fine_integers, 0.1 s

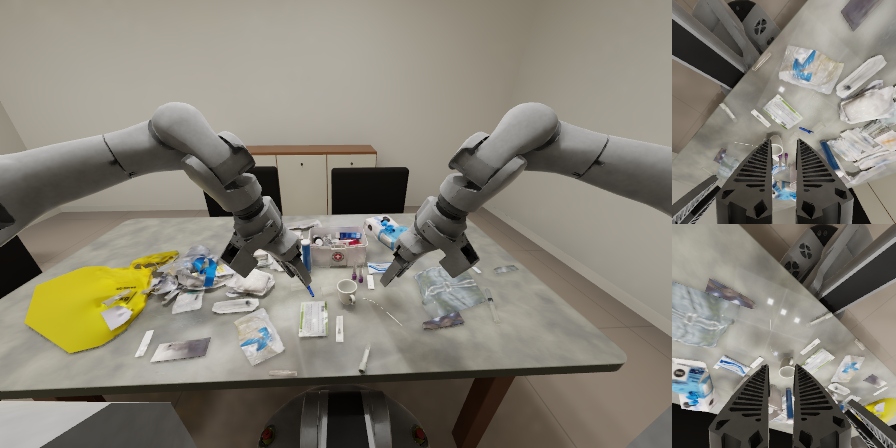R 241 -115 177, 33 27 -90, -64 77 0, 44. L 241 115 177, 32 -27 -91, 64 77 0, 44. Base. Camera -242 25 574, 89 0 -46, 0 -100 0
24135,-11537,17741,-9294,25559,2068,4408,24142,11519,17715,9304,25619,-2002,4406,0,0,0

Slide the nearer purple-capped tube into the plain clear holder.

24117,-11525,17731,-9292,25565,2074,4532,24140,11519,17715,9306,25622,-2010,4527,971,-80,0
